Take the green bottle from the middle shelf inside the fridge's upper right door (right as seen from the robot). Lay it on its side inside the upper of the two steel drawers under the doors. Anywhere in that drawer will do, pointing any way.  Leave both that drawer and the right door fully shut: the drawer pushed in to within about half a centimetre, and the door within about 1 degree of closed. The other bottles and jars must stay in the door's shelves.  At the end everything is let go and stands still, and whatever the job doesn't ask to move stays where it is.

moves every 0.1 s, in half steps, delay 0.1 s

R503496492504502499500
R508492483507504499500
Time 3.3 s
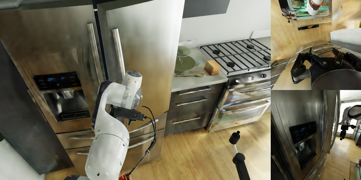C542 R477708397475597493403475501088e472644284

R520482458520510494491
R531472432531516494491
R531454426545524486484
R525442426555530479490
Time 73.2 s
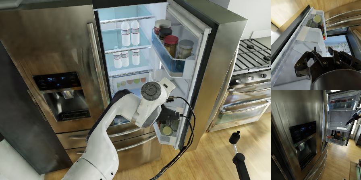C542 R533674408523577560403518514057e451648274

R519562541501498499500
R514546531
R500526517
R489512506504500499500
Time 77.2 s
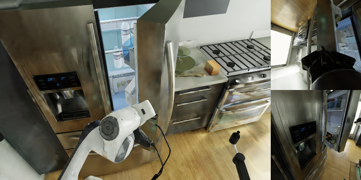C542 R521661383542555572413502550000e435677247

R643512473516500493500
R637510501513500493500
R606508524507500493500
R582506534503500494500
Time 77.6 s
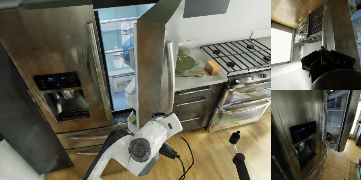C542 R543662377544547577414498550000e441675247

R550498527
R528494517
R514492506
R506494500
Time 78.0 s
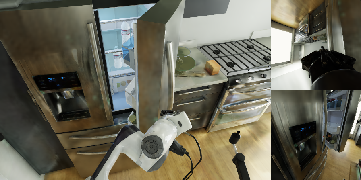C542 R551663381544547577414498551000e446668250

R503494497
R501496499
hold
hold
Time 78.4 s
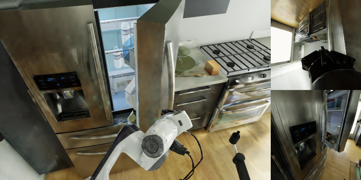C542 R551662381545546577414499550000e447668250

hold
hold
hold
hold
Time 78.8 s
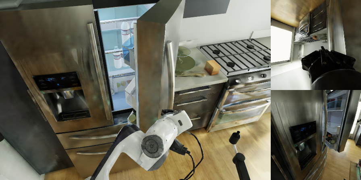C542 R551662381545546577413500550000e447667250

R503502508
R506502520
R513504547
R517504571
R503502576
R489498571
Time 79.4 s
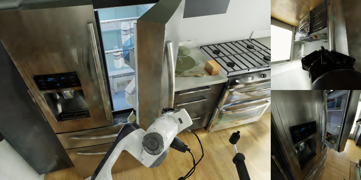C542 R553663385545545577413502550000e448665252

R476492552501498504500
R468490535503498506500
R460490523504498507500
R456490519504498507500
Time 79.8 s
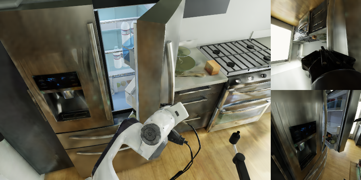C542 R550663393545546577413503549000e450661256

R445492519504496507500
R431494519504494507500
R404498526503490508500
R380502533503486508500
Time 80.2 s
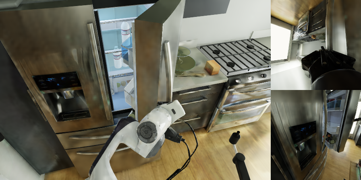C542 R547662394544545578412504548000e449661256

R354502544503482508500
R338504556503480508500
R328504569501478510500
R325506577503476511500
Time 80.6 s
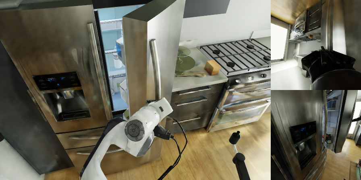C542 R532662398540545580410505543000e447664253

R331506585503478511500
R341506590500480511500
R353508594501482510500
R366506598500484508500
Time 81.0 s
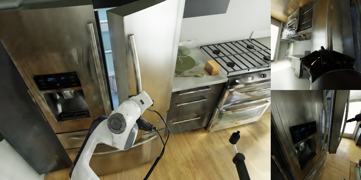C542 R510662409531545584406504533000e448665252

R377506604500486508500
R383504609500488508500
R390502616499488510500
R394500623499488510500
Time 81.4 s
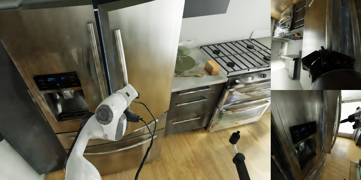C542 R493662422525544586404504526000e450659258

R407500619499490510500
R417498612499490510500
R434498592500492508500
R447496574500494508500
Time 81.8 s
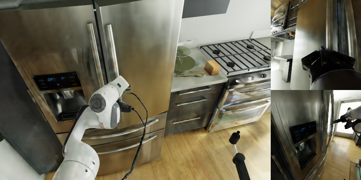C542 R482663436521545587402504521000e451651269

R462496555501498510500
R470496541501500510500
R477496534500500508500
R479496530500502508500
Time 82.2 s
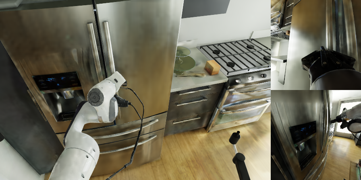C542 R477663444518545587402503518000e452648275

R480494528500502508500
R482494530501502507500
R480494531501502507500
R480496531501502507500
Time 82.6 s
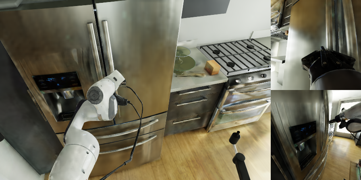C542 R475663446517545587402503518000e453647277

R482496530501502507500
R480496531501502507500
R480496531501502507500
R480496531501502507500
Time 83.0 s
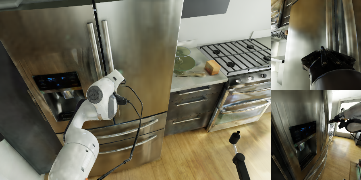C542 R475663447517545587402503518000e452646278

R480496531501502507500
R480496531500502508500
R480496531500502508500
R480496531500502508500
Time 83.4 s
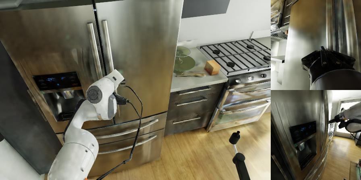C542 R475663447518545587402504518000e452647278

R480496531500502508500
R480496531500502508500
R486496517500502508500
R490496501500500508500
R507496459500500508500
R522496418500500508500
R531498387500500508514
R529506366497500506507
R519510367497500506524
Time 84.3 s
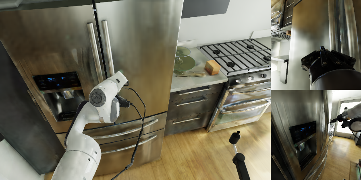C542 R480661440518544588402502519008e453650272

R512514374499498504516
R508516390499498504536
R505518401496496504527
R504518408496496504538
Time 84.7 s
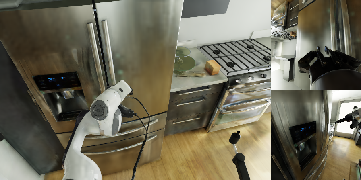C542 R485660424519544588402502520033e454659257

R504516414496496504530
R501514422497496506534
R500514429499496504525
R494514449499496504517
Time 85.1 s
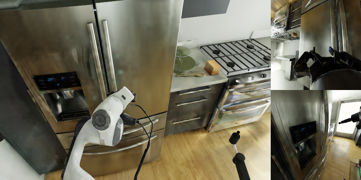C542 R488660414519544588402501520068e454667249

R490516468497496503508
R487516479496496504500
R487514487496496504500
R487512490496498504500
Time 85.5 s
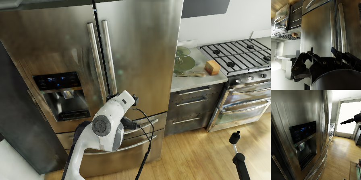C542 R488661410519544588402501520080e453671245

R487512490496498504500
R490508490
R493504493
R496502496
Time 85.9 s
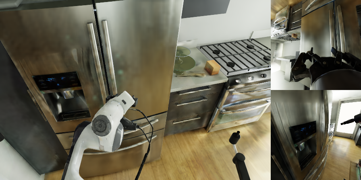C542 R487662409517546587402501519080e454672245

hold
hold
hold
hold
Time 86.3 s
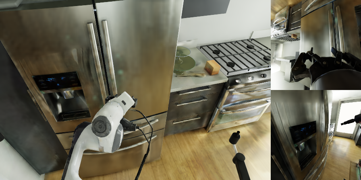C542 R486662408517546587402500519080e454673244

hold
hold
hold
hold
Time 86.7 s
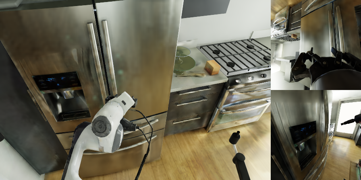C542 R486662408517546587402500519080e454673244

hold
hold
hold
hold
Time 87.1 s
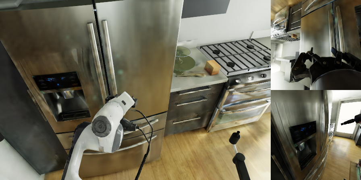C542 R486662408517546587402500519080e454673244

hold
hold
hold
hold
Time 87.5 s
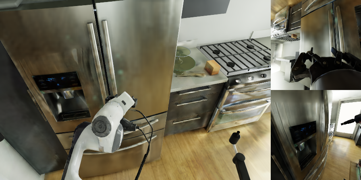C542 R486662408517546587402500519080e454673244

done
